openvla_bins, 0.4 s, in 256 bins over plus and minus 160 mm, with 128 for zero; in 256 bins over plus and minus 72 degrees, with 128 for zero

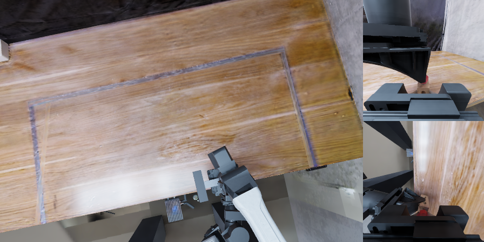R 181 187 854, -1 20 98, -23 -96 19, 20. L 183 205 908, 5 -99 16, 100 5 1, 26. Camera 959, 0 -15 -99

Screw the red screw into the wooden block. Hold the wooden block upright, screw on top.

128 128 128 128 128 128 0 128 128 128 128 128 128 0
